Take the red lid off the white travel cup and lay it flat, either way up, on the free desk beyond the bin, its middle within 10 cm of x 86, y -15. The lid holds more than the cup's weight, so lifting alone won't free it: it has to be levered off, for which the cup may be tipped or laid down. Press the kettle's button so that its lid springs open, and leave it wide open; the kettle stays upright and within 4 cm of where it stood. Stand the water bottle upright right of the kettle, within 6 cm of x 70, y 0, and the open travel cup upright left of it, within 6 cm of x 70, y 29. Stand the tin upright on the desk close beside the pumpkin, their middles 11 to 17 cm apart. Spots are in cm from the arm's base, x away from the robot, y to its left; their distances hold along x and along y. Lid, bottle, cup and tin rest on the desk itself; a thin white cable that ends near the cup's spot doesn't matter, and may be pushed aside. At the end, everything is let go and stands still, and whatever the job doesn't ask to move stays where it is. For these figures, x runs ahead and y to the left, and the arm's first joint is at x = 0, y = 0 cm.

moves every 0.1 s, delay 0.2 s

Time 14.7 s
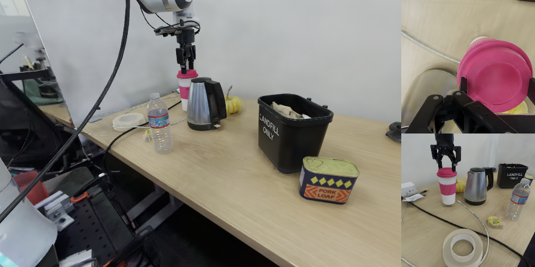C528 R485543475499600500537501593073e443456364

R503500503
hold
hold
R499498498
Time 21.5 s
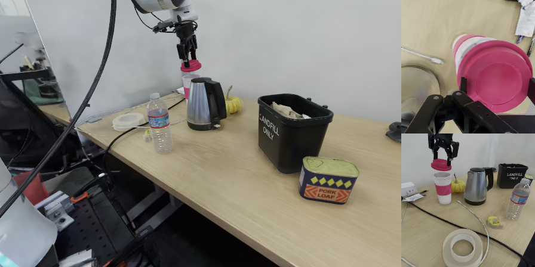C528 R489536482509598519538479590074e441448359

hold
hold
hold
hold
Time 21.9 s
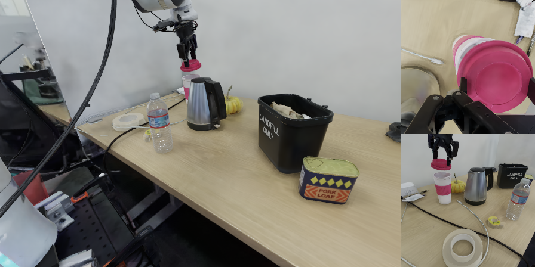C528 R489535482509598519538479590074e441448359

hold
R511499493499501500490
R521498485499503500490
R533498478499506501490
R540498472499507501490
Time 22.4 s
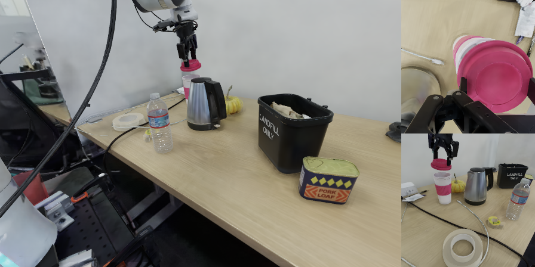C528 R489535481508598519539479590074e441448359

R542497469498507500490
R541499467498507500490
R539501467498507500490
R538503467498507500490
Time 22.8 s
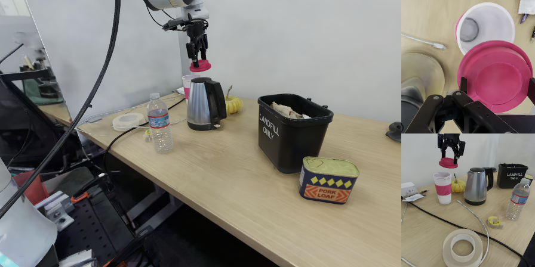C528 R501535475508598518546481587074e445448357

R527503474499505500490
R526505474499505500490
R527508473498505500490
R532511469498506500490
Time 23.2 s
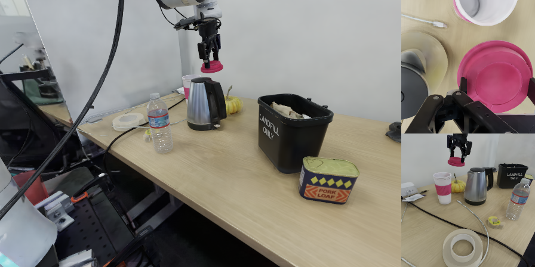C528 R512536467509598516553482583074e448447354

R526509475498505500490
R527512475499505500490
R529515475499505500490
R533518473498506500490
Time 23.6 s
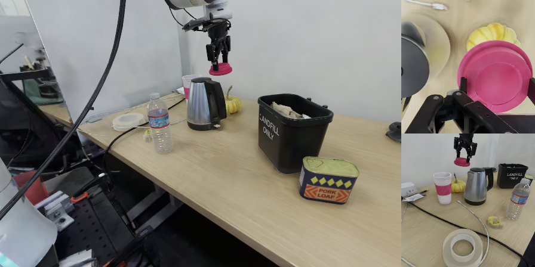C528 R521538460509599514558483580074e450448353

R527516479499505500490
R529517479499505500490
R531517480499505500490
R536519477499506500490
